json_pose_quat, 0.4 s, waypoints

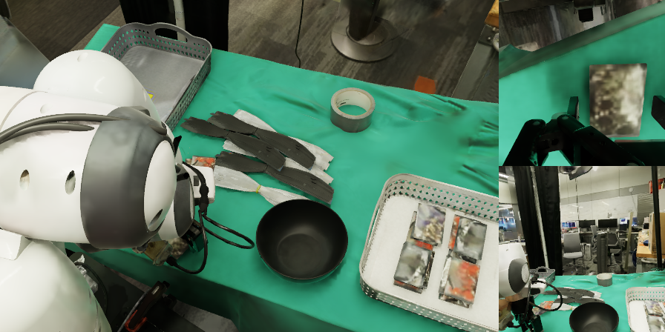R 315 156 2, 2 -6 -100, 10 99 -6, 70. Camera 10 -227 961, 45 32 -83, 58 -82 0
{"arm": {"position": [0.315, 0.156, 0.002], "rotation": [0.012, 0.051, 0.998, -0.030], "gripper": 0.070}}

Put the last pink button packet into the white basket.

{"arm": {"position": [0.316, 0.156, 0.000], "rotation": [0.011, 0.051, 0.998, -0.027], "gripper": 0.032}}
